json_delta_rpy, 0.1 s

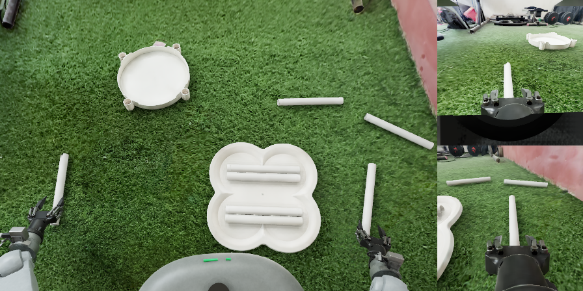R 315 -532 51, 74 -21 -64, -27 -96 0, 64. L 416 615 54, 83 4 -56, 4 -100 0, 64. Camera 147 -1 1211, 38 0 -92, 0 -100 -1

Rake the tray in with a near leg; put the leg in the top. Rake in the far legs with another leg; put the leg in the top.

{"right": {"position": {"x": -0.6, "y": 0.4, "z": -6.8}, "grip": 0.66}, "left": {"position": {"x": 0.5, "y": 0.2, "z": -7.0}}}
